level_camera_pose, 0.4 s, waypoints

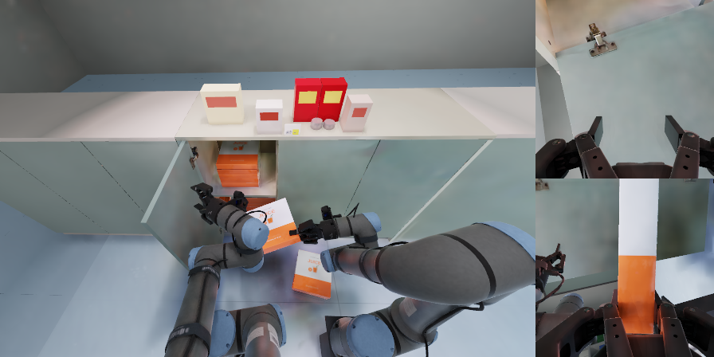R 82 756 367, -97 25 -5, 25 96 -13, 37. L -275 578 436, -76 22 61, -3 93 -37, 72. Camera 876, -2 75 67, 100 3 0
R520689342403525495525596487037 L431644359424522561497593463072

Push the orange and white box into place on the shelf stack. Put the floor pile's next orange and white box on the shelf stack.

R493665361401515502515599496000 L431644359424522561497593463071
